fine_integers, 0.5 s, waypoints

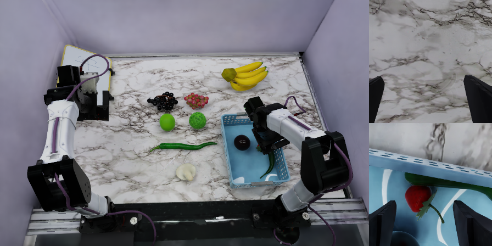R 265 -287 51, 9 -50 -86, -97 -25 4, 62. L 333 355 173, 46 -2 -89, -3 -100 1, 89. Camera -145 47 964, 49 -2 -87, -3 -100 0
26478,-28697,5099,21708,-16650,5521,6246,33265,35530,17312,30411,-391,7324,8913

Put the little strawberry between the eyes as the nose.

26999,-28597,2415,21589,-17099,5664,6182,33266,35523,17314,30400,-409,7312,8920
